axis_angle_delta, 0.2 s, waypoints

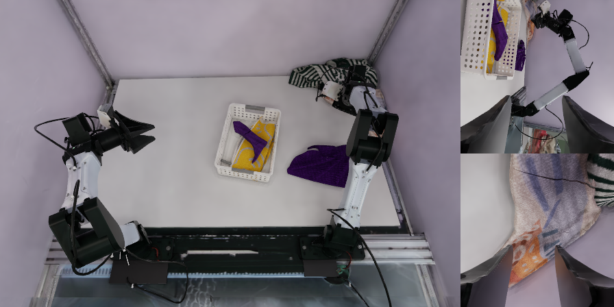R 539 -487 72, 49 -27 -83, 73 -39 56, 39. L 298 260 256, 63 -75 -21, 8 -21 97, 50. Camera -182 -7 953, 50 2 -87, 0 -100 -3

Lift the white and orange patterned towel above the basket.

right position: 0.8 -1.4 -4.3; rotation: -0.27 0.75 -0.60 0.5; gripper: 4.0
left position: 0.0 0.0 0.0; rotation: 0.44 0.90 0.01 0.4; gripper: 5.1
